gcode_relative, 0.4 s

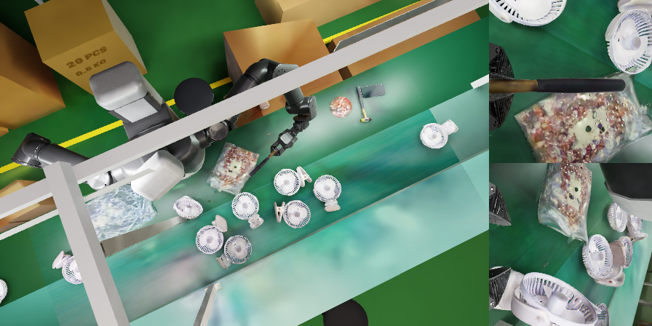R 64 -132 145, 50 71 -50, 82 -57 0, 46. L 137 463 129, 19 -59 -79, -95 -32 0, 13. Camera 278 221 1441, -12 6 -99, 42 91 0

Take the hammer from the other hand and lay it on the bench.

T1 G91 G1 X0.0 Y0.0 Z0.0 A0.0 B0.0 C0.0 S46.0
T2 G91 G1 X-21.9 Y93.0 Z-31.6 A-0.3 B-0.3 C9.0 S0.0
